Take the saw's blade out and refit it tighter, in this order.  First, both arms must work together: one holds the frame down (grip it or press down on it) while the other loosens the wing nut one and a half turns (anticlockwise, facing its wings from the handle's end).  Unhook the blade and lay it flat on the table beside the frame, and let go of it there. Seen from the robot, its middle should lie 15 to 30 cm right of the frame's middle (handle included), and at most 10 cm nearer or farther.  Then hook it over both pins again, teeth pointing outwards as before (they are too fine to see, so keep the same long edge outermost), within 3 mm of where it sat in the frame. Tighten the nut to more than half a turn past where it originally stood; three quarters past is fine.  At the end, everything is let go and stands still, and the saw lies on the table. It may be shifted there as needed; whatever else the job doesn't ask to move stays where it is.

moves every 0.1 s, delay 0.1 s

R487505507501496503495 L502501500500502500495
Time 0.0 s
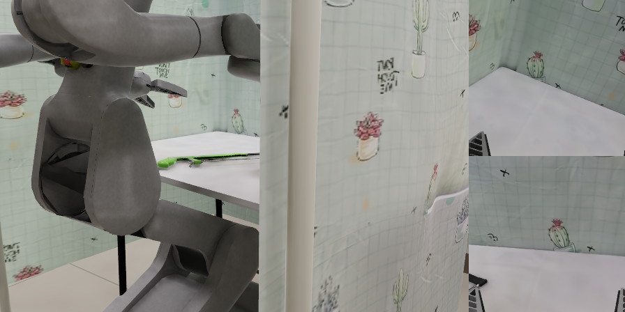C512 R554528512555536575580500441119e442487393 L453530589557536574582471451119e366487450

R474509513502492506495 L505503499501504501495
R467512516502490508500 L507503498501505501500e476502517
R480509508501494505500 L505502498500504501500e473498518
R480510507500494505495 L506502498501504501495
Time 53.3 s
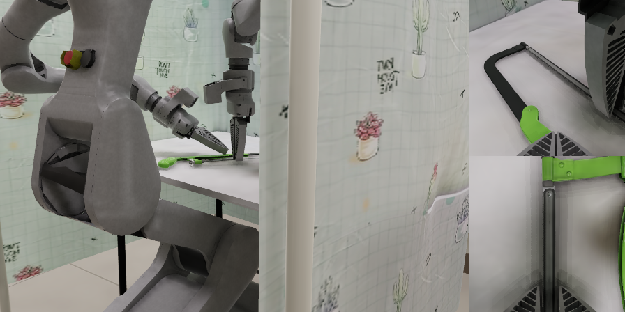C512 R502569560499600500469500595017e552450500 L495568579582552476471501404000e358497551

hold
hold
hold
hold
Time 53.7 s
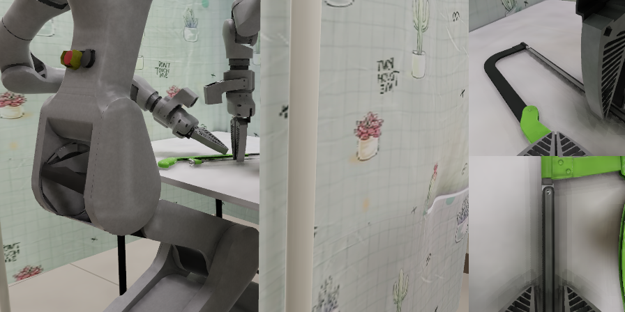C512 R503569560500600500470500595023e552450499 L495568579582552476471501404000e358497551

R499492499
R499484499
R494480500
R490482499
R480489495
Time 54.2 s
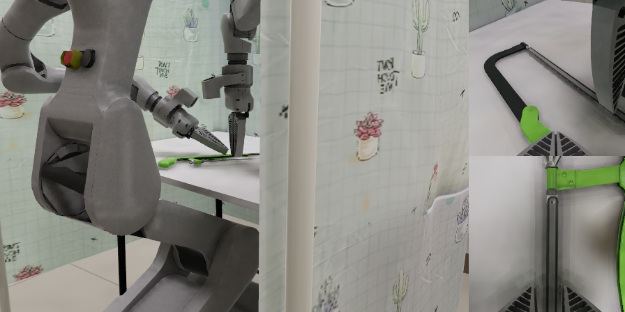C512 R501565559499600500469500595023e552448500 L495568579582552476471501404000e358497551

R470494492
R478497495
R477499494
R470500492
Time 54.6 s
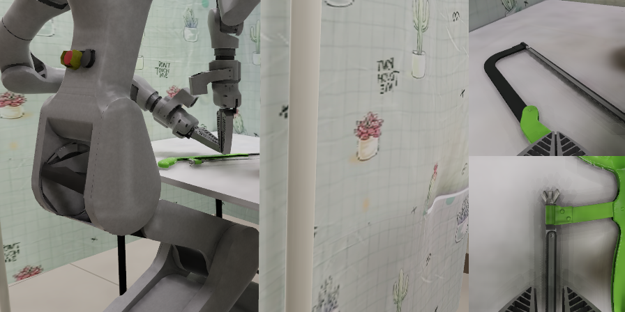C512 R493563556500600500469500595023e549447503 L495568579582552476471501404000e358497551

R471500491
R471501491
R466500490
R470500490
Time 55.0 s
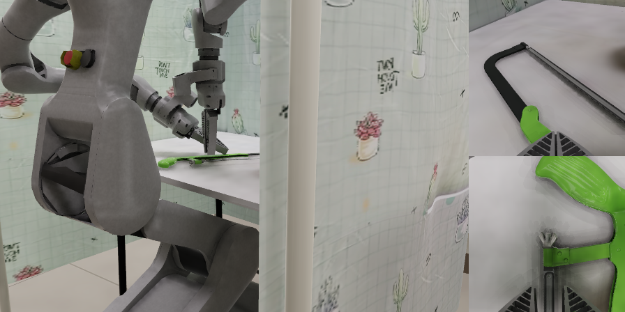C512 R481563553500600500469500595023e544449507 L495568579582552476471501404000e358497551

R475502491
R478502493
R479502493
R487501496
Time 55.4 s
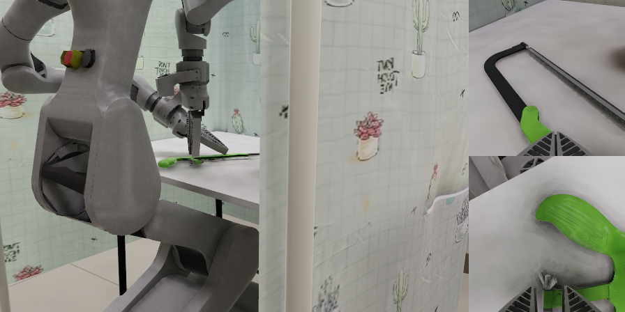C512 R473564550500600500469500595023e538451510 L495568579582552476471501404000e358497551

R494505498
R497509500
R498510500
R500507500
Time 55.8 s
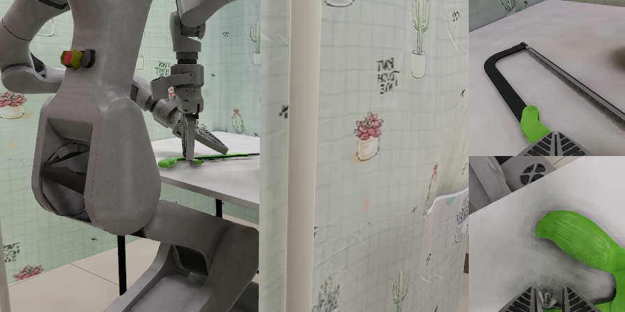C512 R469565549499600500469500595023e536453512 L495568579582552476471501404000e358497551

R501505501
R501506501
R501506501e500509499
R501505501
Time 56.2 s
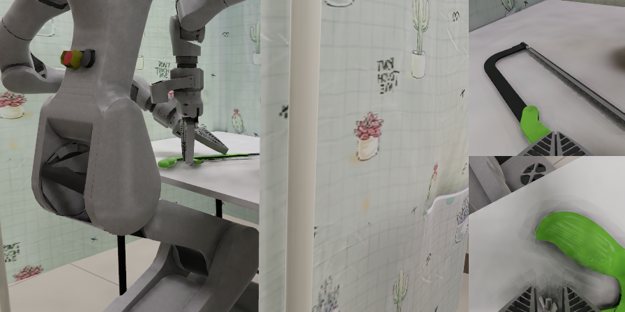C512 R468568549499600500469500595023e536455512 L495568579582552476471501404000e358497551

R501506499
R501505501
R502503501
R502501501
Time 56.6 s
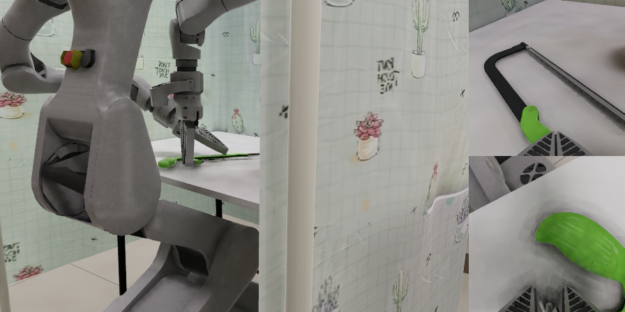C512 R468570548499600500469500595023e536457511 L495568579582552476471501404000e358497551

R502501501
R502501501
R501501501
hold
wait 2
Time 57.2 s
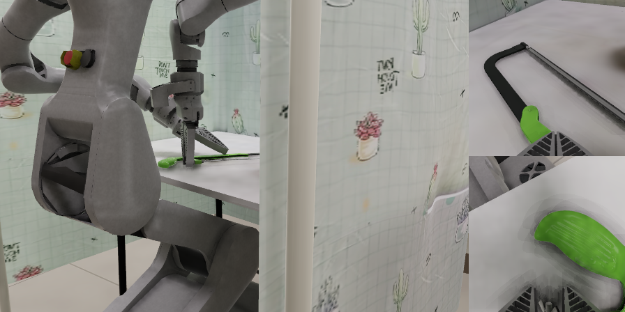C512 R469570549499600500469500595023e536458511 L495568579582552476471501404000e358497551

R502498500
R502496499
R502494498
R502492499
R501492499
R501492499
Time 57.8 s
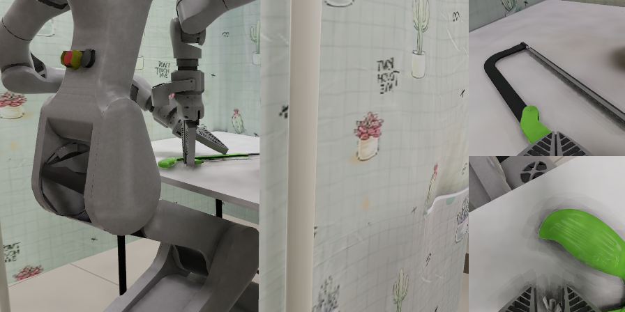C512 R469569548500600500469500595023e537457511 L495568579582552476471501404000e358497551

R501494498
R501495497
R501496496
R501497496
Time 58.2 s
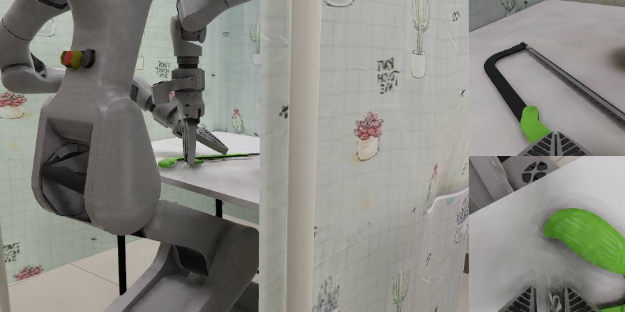C512 R470568547500600500469500595023e537456511 L495568579582552476471501404000e358497551

R501497497
R501497497
R501497496
R502497495
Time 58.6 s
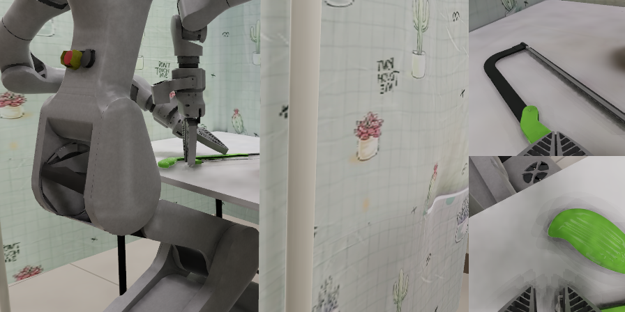C512 R470568546499600501469499595024e538456510 L495568579582552476471501404000e358497551

R502498494
R502499494
R502499493
R502500493
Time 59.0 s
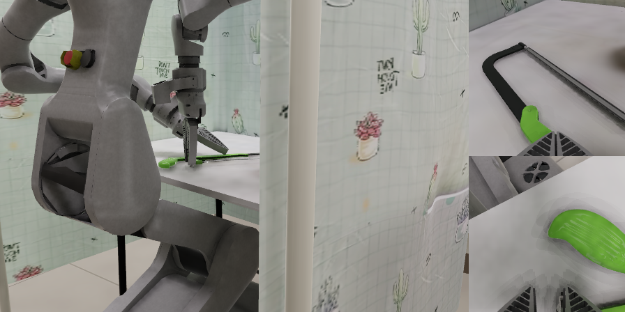C512 R471568545499600501469499595024e539456510 L495568579582552476471501404000e358497551

R502500493
R501501493
R501497494
R501493494
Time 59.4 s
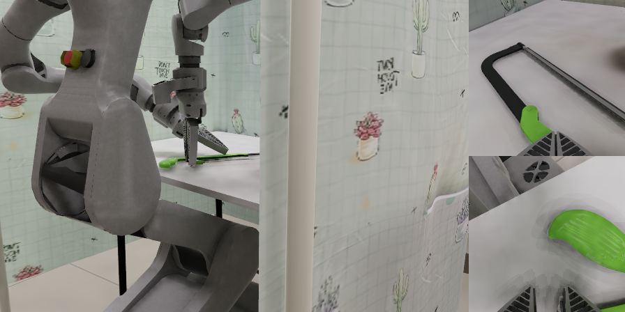C512 R471568544499600502469498595024e540456509 L495568578582552475471501404000e358497551

R499494501
R497495509
R494496512
R491496510
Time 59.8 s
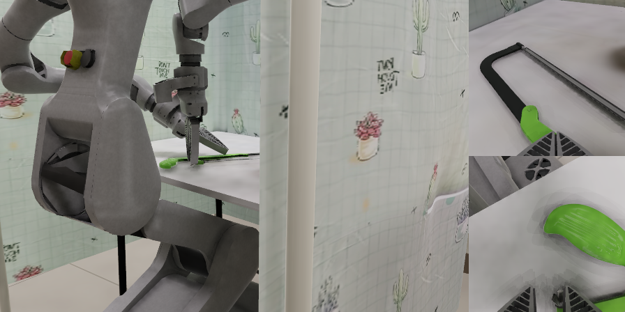C512 R472567545501600500471500596025e539455510 L495568578582552475471501404000e358497551

R491497509
R492497508
R493496507
R493496506
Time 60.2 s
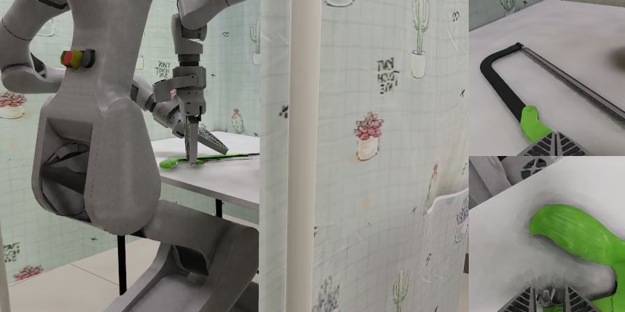C512 R471567548501600500471500596025e537455511 L495568578582552475471501404000e358497551

R492496506
R492496507
R492496507
R493497504
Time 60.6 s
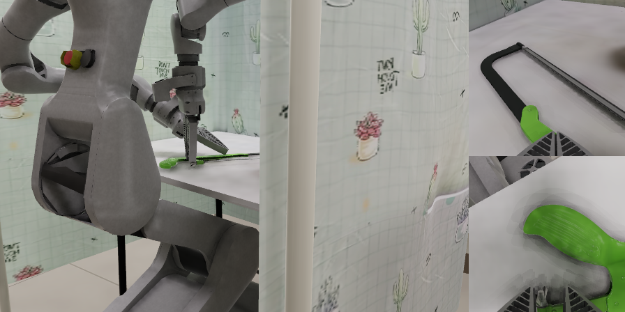C512 R471567550501600499471501596025e536455512 L495568579582552475471501404000e358497551

R494497502
R494497501
R494497501
R494497501
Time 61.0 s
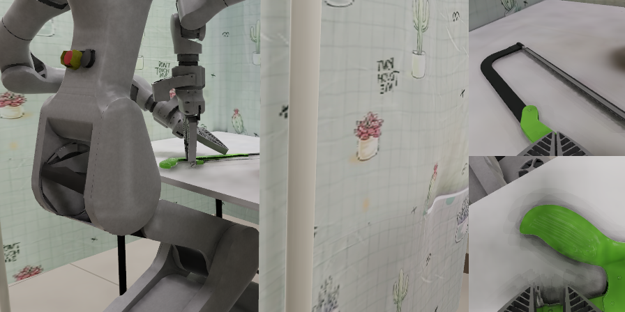C512 R470567550501600500471501596025e536455512 L495568579582552475471501404000e358497551

R496497501
R498498501
hold
hold
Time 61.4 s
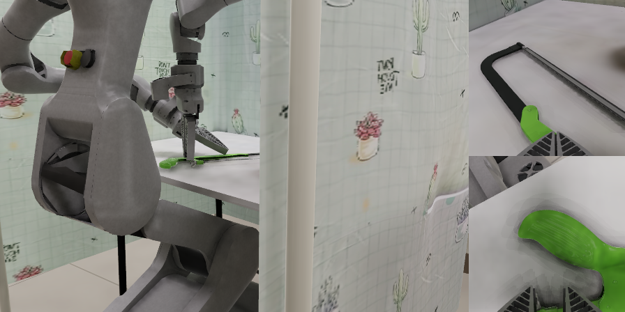C512 R469566550500600500470500595025e536455512 L495568579582552475471501404000e358497551

hold
R501500497500497500500
R503499493500495500500 L499501500
R504500493499497499500
R505502494 L499502500
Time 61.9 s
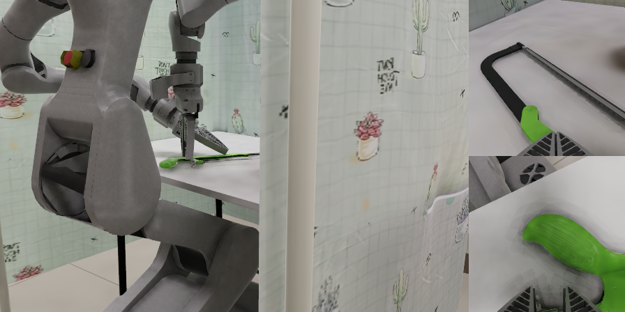C512 R468565549499600500466499594025e536454512 L495568579582552475471501404000e358497551

R505503494 L499502500
R505504493 L498502500
R506504494 L498502500
R507504494 L499502500
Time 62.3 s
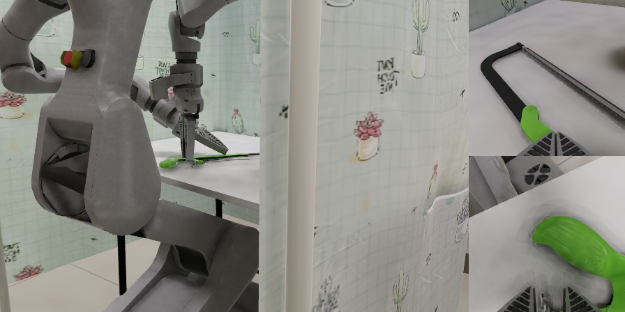C512 R469565548499600500465500594025e537453511 L495568579582552476471501404000e358497551

R507504494 L499502500
R507503497 L499502500
R507503498 L499502500
R507503499 L499502500
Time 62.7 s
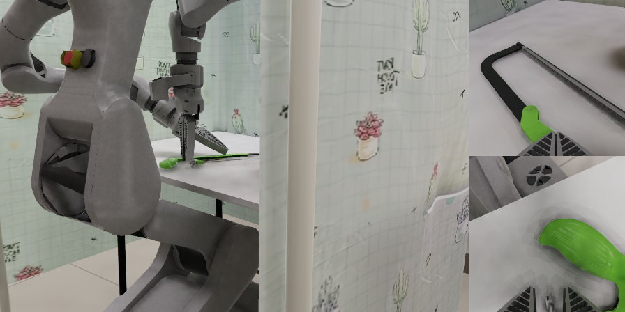C512 R469566546499600500464500593025e538453511 L495568579582552476471501404000e358497551

R507503499 L499502500
R507503499 L499502500
R506503499 L499502500
R504502499 L499502500
R502501499 L499502500
R501501499 L499502500
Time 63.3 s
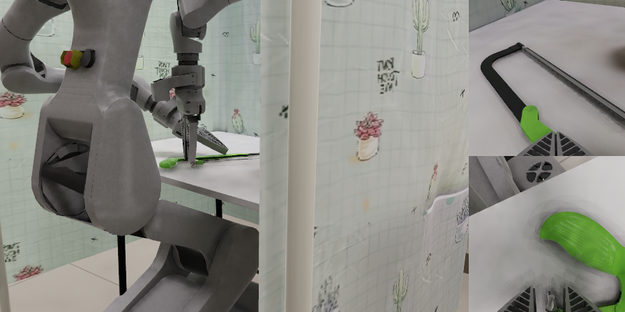C512 R470566546500600500465500594025e538454511 L495568579582552476471501404000e358497551

L499502500
L499502500
L499502500
L499502500
R502501497 L499502500
R503502496 L499502500
R502501495 L499502500
R501500496 L499502500
